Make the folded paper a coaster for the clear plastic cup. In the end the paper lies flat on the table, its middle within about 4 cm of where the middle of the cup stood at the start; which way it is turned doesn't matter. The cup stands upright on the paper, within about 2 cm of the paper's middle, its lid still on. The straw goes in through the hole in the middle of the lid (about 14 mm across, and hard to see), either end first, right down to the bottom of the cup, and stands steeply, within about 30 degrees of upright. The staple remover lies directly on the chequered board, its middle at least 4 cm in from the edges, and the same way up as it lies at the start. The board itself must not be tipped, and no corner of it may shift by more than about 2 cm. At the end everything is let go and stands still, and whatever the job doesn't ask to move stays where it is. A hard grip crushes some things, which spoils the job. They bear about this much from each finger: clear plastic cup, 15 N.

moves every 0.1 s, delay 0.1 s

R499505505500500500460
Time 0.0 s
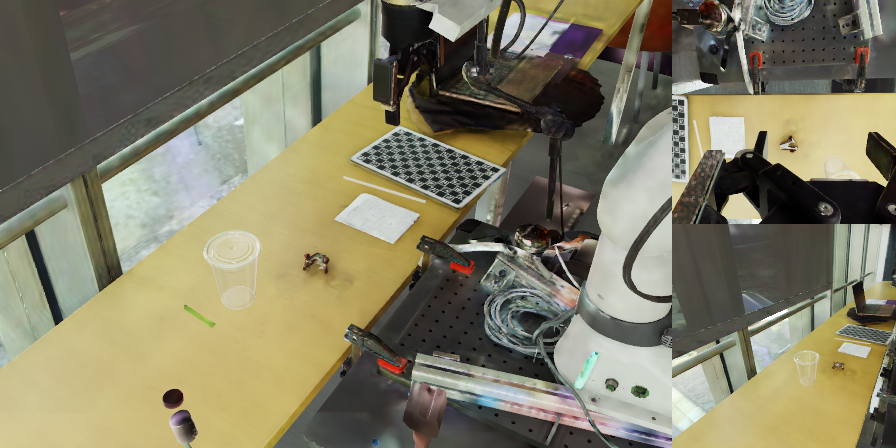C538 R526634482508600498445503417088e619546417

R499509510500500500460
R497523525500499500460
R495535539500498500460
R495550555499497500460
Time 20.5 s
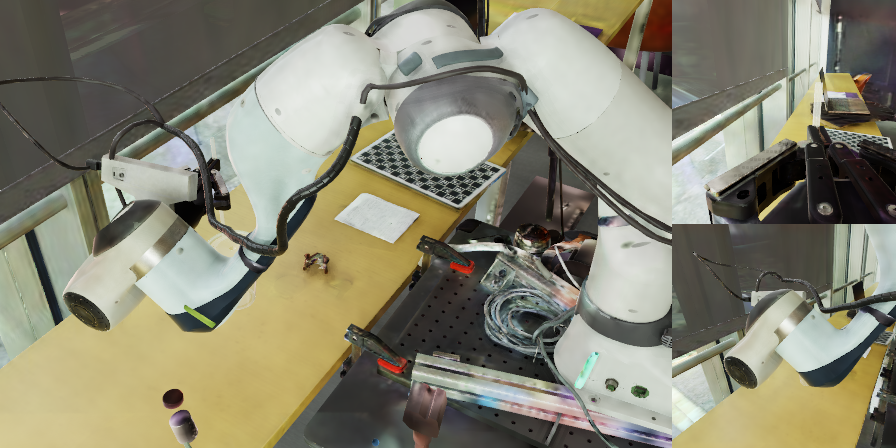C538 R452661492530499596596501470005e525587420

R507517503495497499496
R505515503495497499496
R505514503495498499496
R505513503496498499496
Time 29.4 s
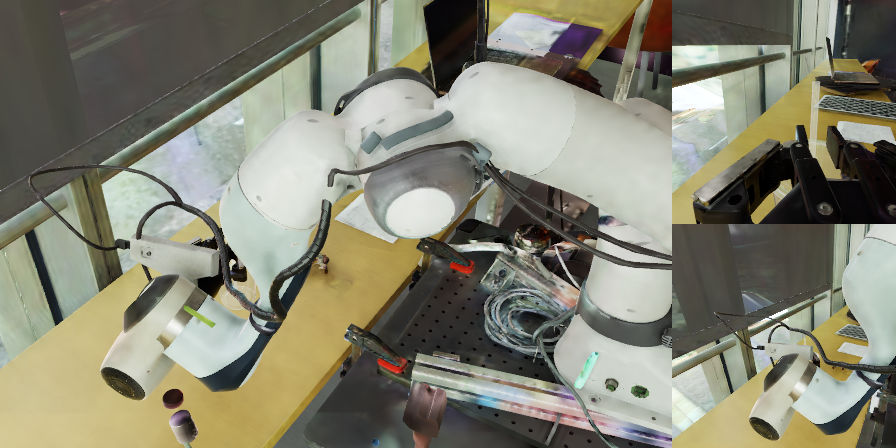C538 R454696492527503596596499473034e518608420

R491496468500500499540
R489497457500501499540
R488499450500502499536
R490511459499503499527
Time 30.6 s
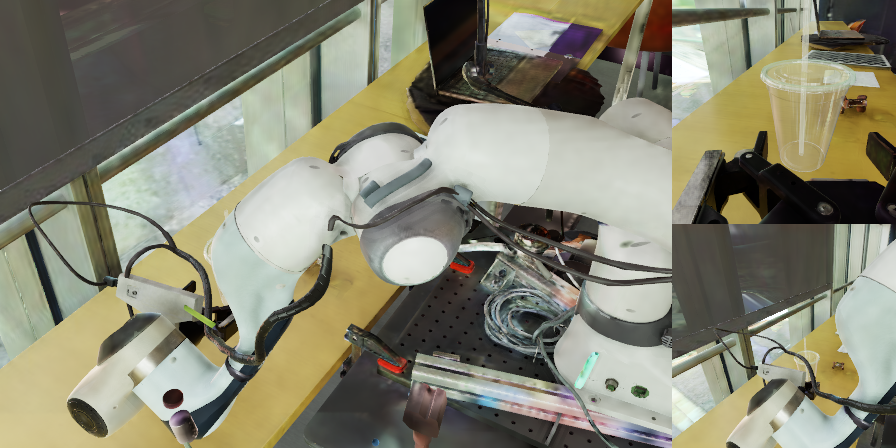C538 R450716480536519591593500463088e516625420

R495509498
R496505497
R497503497
R498502498
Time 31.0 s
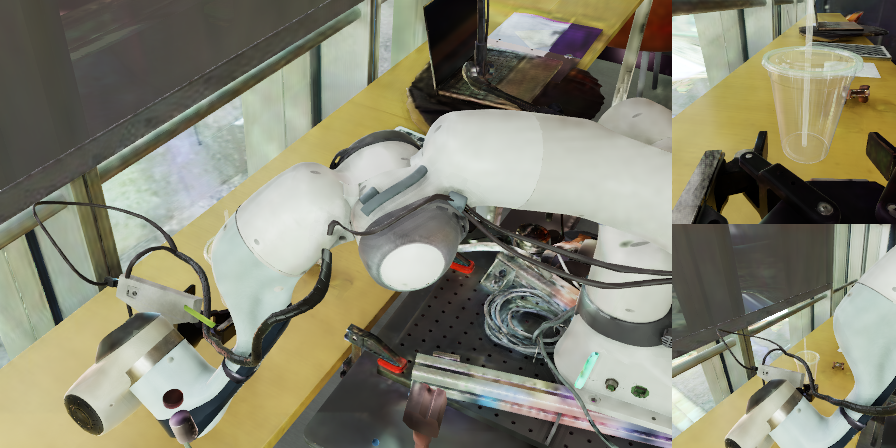C538 R449718480536521591593501463088e516628421

R498502499
R499502500
hold
hold
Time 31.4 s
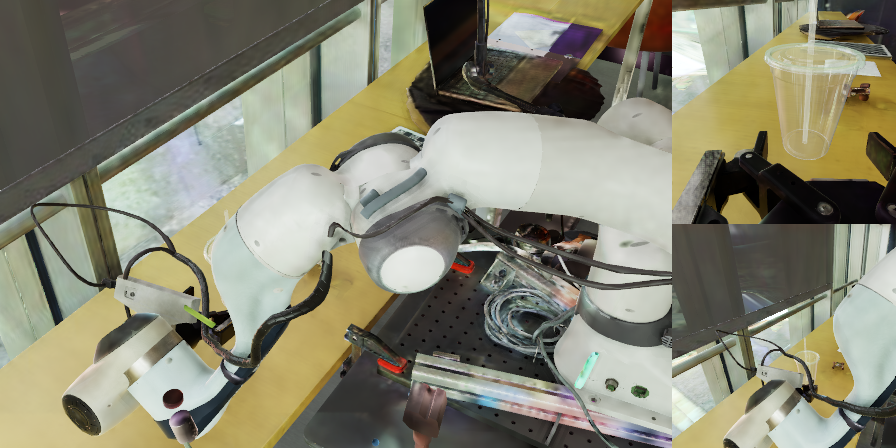C538 R449719479536522591593499463088e516629421

hold
R501498501
R501497501
R501497501
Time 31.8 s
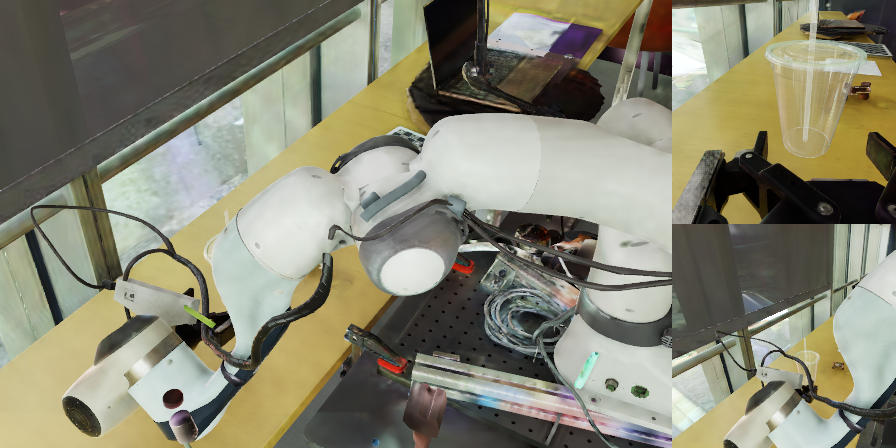C538 R448719479536522591593499463088e517629421

R501497500
R501497500
R501497500
R501498500
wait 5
R501499501
R502499504
R505500511
R508500517
R511502523
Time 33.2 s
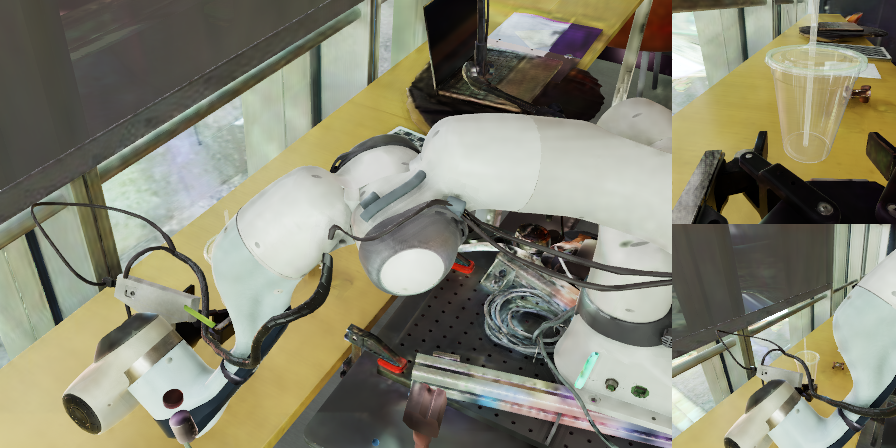C538 R449718481537520591593499462088e516629422

R512503528
R512503530
R512503531498498502500
R511502529498497502500
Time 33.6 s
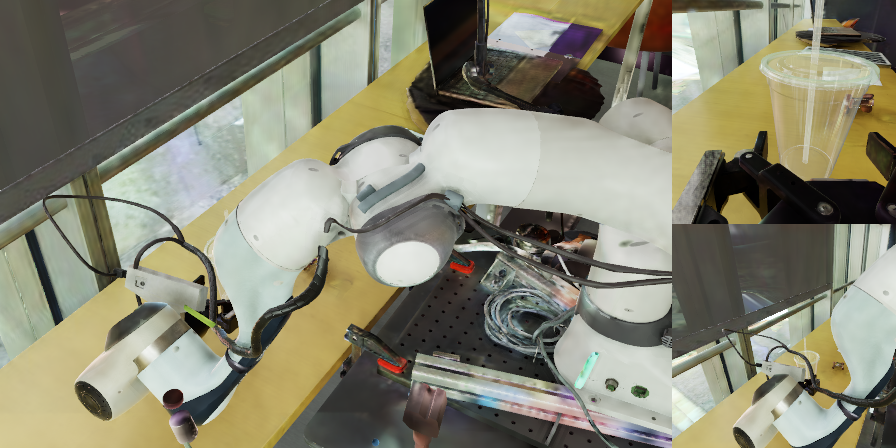C538 R453719489539519590592497461088e516627424

R510502527499497503500
R508501521499497503500
R506502515499497503500
R503502509499496503500
